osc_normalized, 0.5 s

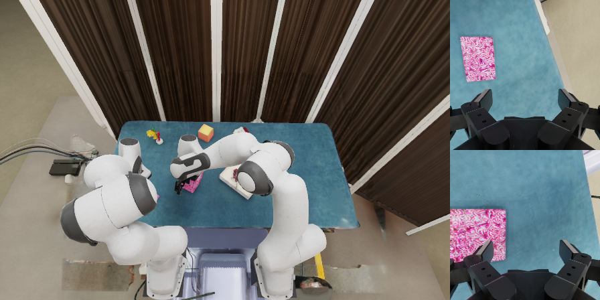R 347 201 63, -31 15 -94, -86 38 34, 85. L 284 437 123, -29 17 -94, -86 40 33, 85. Camera -199 12 1251, 55 -2 -83, 1 -100 3

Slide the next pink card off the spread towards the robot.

[-0.001, -0.003, 0.000, 0.000, 0.000, 0.000, -1.00, -0.005, -0.001, 0.000, 0.009, -0.010, -0.004, -1.00]
